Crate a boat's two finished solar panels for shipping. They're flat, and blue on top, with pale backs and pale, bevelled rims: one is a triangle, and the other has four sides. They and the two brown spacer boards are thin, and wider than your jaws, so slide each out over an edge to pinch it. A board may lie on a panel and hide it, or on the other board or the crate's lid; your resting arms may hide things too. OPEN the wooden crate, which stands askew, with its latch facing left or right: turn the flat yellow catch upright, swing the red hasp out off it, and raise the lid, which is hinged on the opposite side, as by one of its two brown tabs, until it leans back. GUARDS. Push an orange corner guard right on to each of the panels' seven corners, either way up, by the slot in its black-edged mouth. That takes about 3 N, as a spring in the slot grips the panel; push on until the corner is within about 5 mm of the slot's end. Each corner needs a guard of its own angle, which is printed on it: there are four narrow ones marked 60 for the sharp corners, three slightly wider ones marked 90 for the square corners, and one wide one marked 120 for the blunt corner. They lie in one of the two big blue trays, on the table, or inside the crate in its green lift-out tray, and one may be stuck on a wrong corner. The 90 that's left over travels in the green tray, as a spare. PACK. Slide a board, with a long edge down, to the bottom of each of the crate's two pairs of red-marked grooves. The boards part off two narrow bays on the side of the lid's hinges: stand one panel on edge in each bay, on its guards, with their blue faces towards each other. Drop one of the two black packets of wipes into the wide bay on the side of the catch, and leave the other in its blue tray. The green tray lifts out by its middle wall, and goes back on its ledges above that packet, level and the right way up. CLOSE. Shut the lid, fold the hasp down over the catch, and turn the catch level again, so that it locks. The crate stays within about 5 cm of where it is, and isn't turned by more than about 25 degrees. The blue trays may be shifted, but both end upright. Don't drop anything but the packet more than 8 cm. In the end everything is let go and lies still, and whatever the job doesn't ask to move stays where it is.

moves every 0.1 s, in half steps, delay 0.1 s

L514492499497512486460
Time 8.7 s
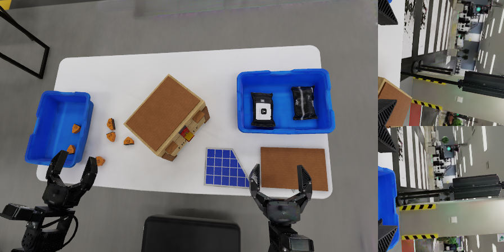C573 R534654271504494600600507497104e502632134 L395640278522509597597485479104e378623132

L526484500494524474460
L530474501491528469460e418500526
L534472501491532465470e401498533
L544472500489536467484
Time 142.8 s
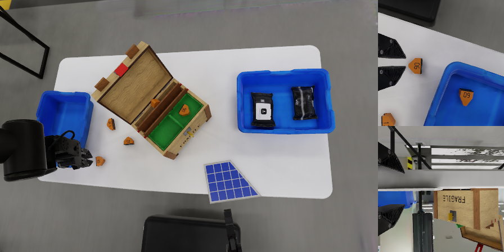C573 R497710228486500599500400500050e515630134 L373684271483598496479500598012e362546251

hold
hold
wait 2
R503498516498498498475
R507496529494498499475
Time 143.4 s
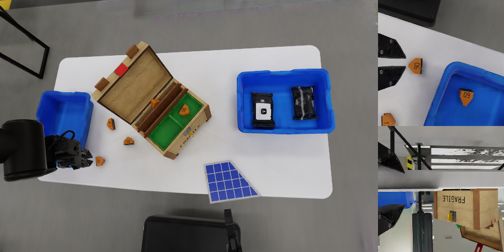C573 R498711228485500599500400500047e516630134 L373684271483598496479500598012e362546251

R504492540498500498481
R500494540500500500493
R498498540e516508519
R496496539e516508519
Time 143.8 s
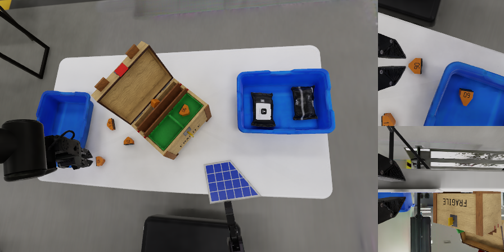C573 R498710235485503599499400503025e517630136 L373684271483598496479500598012e362546251

R490498521
R495498507
hold
hold
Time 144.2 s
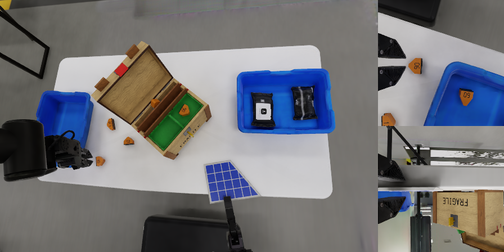C573 R498710239484502599499400502025e519632138 L373684271483598496479500598012e362547251

R500500500500500500475 L499520506500500500540
R500500500500500500475 L499542510500500500540
R500500500500500500485 L499550508500500500540
L501548508500500500523
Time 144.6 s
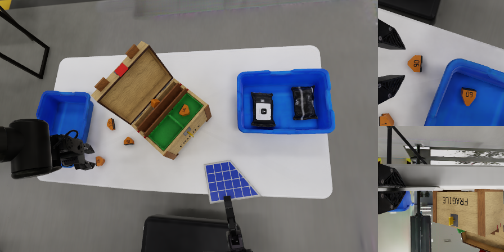C573 R498710239484502599499400502005e519632138 L373689273483598496479500598046e363550253

L500528504500500500512
L500510500
R500478498
R500454496
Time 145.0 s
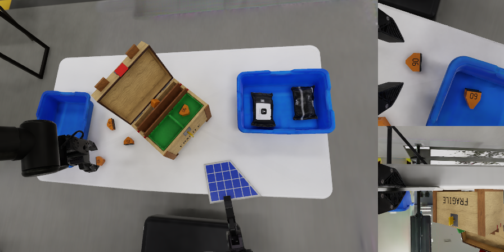C573 R497709239484503599499400502005e519631137 L373694274483598496479500598063e364555254

R506438495509508487496e511474469
R512436501518514476496e492486479
R504434504525516472496
R513436505531522465496
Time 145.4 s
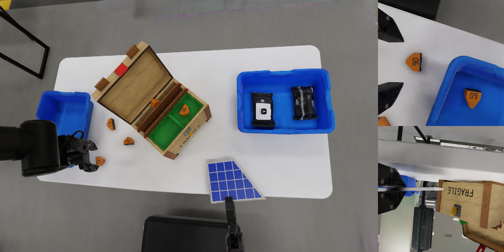C573 R500698239491497600486401495005e519627132 L373694274483598496479500598063e364555254

R513446505525520470496
R514460505520516476496e483514514
R510474503513508487496e501510514
R494492505
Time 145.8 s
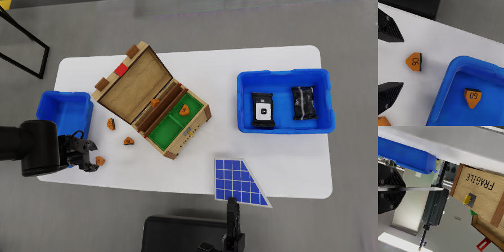C573 R503689240502482598465408483005e512629132 L373694274483598497479500598063e364555254

R496496500
R496494500
R496494500
R498496500
R498496500
hold
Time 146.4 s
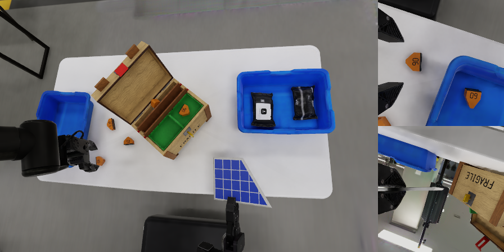C573 R502688240501481598465408482005e512630133 L373694274483598497479500598063e364555254

hold
L496520498500502500489
L494540497500504500489
L491556489498504500492
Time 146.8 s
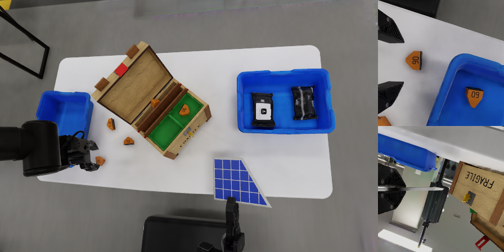C573 R502688240501480598465408482005e512630133 L373697274483599497480499598058e364557255

L487564487498504502500
L487556489
L489546491
L494524497
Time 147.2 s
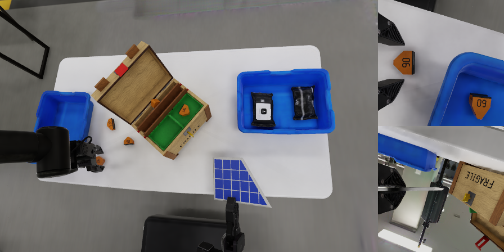C573 R502688240501480598465408482005e512630133 L371708273483598497482500598053e366565257

L496508496
hold
hold
hold
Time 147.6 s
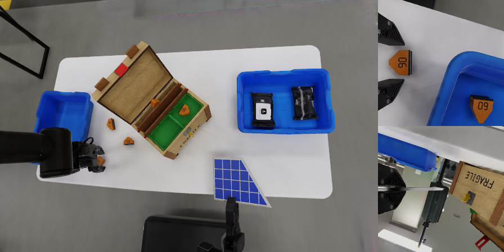C573 R502688240501480598465408482005e512630133 L371710273483598497482500598053e366568257

hold
R498500498 L498500498500500500460
R496498498 L498500500500500500460
L500500500500500500460
L500500500500500500463
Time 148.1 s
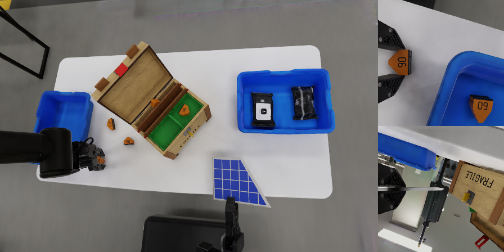C573 R501688240501480598465408482005e512630133 L371710273483598497482500598038e366567257

L504474500500500500463
L510448499500500500463
Re521504510 L535432493502480496490
Re525504512 L558430478503462492490
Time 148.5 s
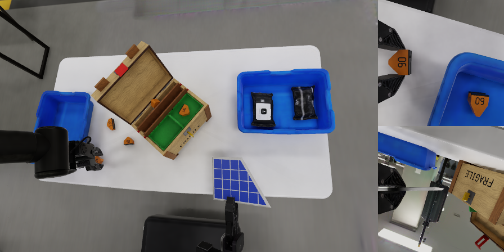C573 R502688240502480598465408482005e512630133 L372703272482598497480500598038e365563256

R494498503 L574438475503458488490
L576448471501456488490
R504502500 L575454469499454488490
L577458467499454488490
